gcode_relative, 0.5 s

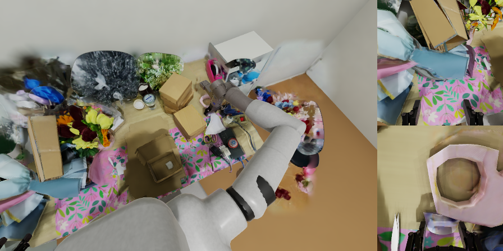R 408 -473 13, 11 -1 -99, -11 -99 0, 54. L 261 426 255, 74 -35 -58, -40 -91 3, 70. Camera 73 -107 861, 36 -22 -91, -53 -85 0

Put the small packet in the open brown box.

T1 G91 G1 X0.0 Y1.8 Z39.5 A-0.1 B-3.5 C0.4 S47.6
